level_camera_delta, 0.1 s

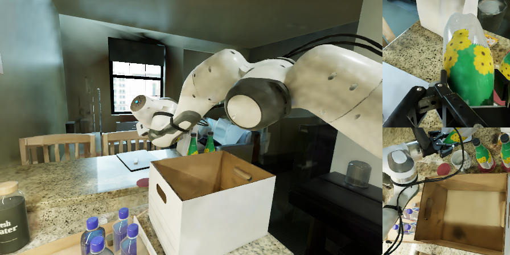R -102 241 935, 26 56 79, 90 14 -41, 59. Camera 549, 1 19 98, 100 -4 0

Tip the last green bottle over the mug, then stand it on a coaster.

R474489450470512525460
